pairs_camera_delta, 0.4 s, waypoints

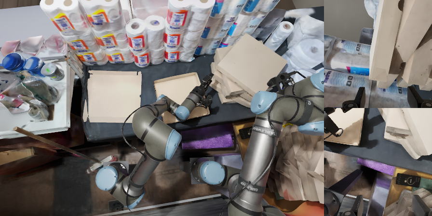R 479 -11 826, -5 20 98, 92 -37 12, 70. L 303 -186 1095, 64 -70 31, 9 47 88, 60. Camera 1381, 2 -28 -96

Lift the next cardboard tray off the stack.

R: position x=+0 y=+0 z=+0 rotation rx=+0.0 ry=+0.0 rz=+0.0 grip=-1 | L: position x=+34 y=-19 z=+7 rotation rx=+11.8 ry=-5.1 rz=+3.9 grip=-1
